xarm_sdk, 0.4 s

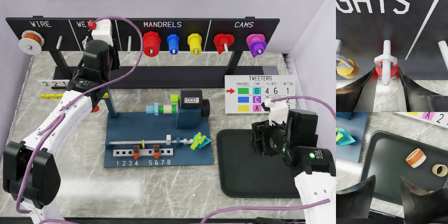R 268 -305 191, 62 17 -76, 27 -96 1, 47. L 563 173 249, 95 0 -30, 0 -100 0, 34. Camera -24 5 951, 46 -3 -89, -2 -100 3
right.set_servo_cartesian([267.7, -304.7, 191.0, 179.6, -40.2, 16.1])
right.set_gripper_position(462)
left.set_servo_cartesian([562.5, 173.0, 249.1, 179.1, -72.3, 0.8])
left.set_gripper_position(337)

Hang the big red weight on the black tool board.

right.set_servo_cartesian([267.7, -304.7, 190.9, 179.7, -40.2, 16.1])
right.set_gripper_position(451)
left.set_servo_cartesian([561.8, 173.8, 250.3, 179.8, -72.1, 0.0])
left.set_gripper_position(723)
